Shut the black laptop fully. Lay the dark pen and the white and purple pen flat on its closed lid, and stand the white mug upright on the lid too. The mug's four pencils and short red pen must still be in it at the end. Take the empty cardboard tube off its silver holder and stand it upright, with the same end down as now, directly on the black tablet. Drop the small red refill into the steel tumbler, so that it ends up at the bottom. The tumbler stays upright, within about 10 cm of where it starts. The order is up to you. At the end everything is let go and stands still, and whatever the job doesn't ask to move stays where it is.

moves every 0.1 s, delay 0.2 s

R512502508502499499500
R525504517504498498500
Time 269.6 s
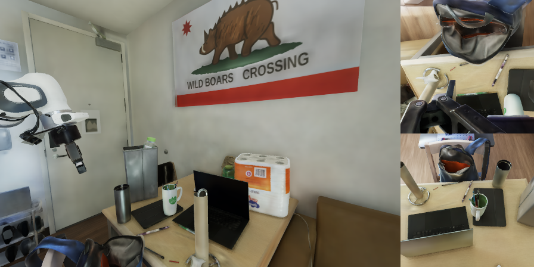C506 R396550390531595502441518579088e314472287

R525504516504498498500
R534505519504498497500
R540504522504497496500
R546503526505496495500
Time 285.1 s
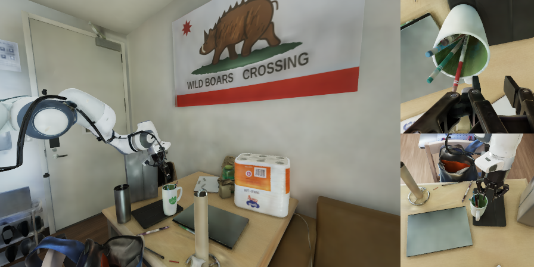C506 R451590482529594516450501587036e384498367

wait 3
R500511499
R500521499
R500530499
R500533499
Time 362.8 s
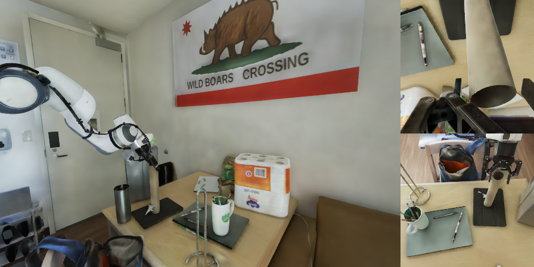C506 R435576480539587530440499580075e374481356

R487472488
R480451483
R473437478
R468430474
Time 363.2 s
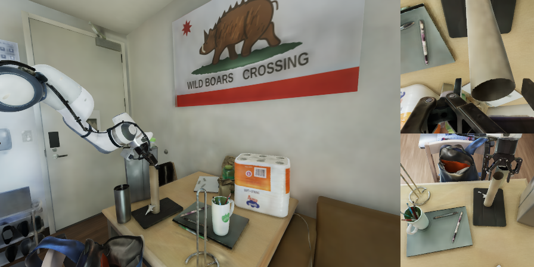C506 R435574480540587531439500580075e374480355

R466428471498501502500
R474452477498500503500
R482476483498500503500
R490497490498500503500
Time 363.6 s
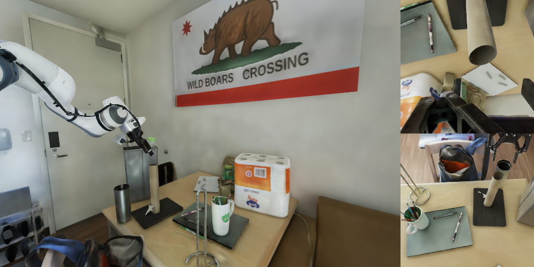C506 R428551474541586531440500580075e365472345

R495508496498500504500
R496509499499500504500
R496506501499500504500
R496503503
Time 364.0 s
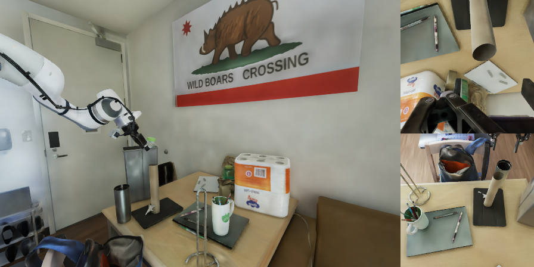C506 R425546471541586529440501580075e361469341

R497501504
R499501504
R501500504
R502499504
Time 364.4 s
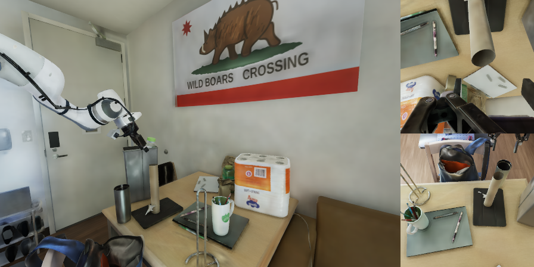C506 R424547470539588529440500580075e361469341

R502499504
R501499503
R501499502
hold
